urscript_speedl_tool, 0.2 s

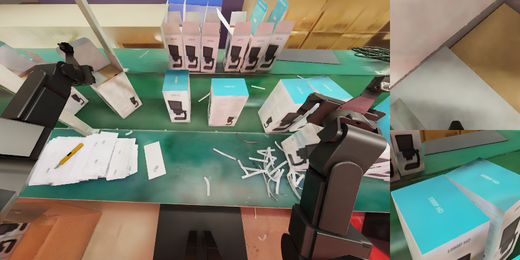R 390 273 248, 47 26 85, 88 -1 -48, 99. L -462 353 477, -12 67 73, 99 0 16, 0. Base. Camera 600, -1 86 50, 100 1 0

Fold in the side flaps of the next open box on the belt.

speedl(in_tool([0.000, 0.000, 0.000, 0.00, 0.00, 0.00]), a=5) # right
rq_move(1) # right
speedl(in_tool([0.002, 0.008, -0.009, -0.01, -0.09, 0.00]), a=5) # left
rq_move(255) # left
set_base([0.000, 0.000, 0.00])
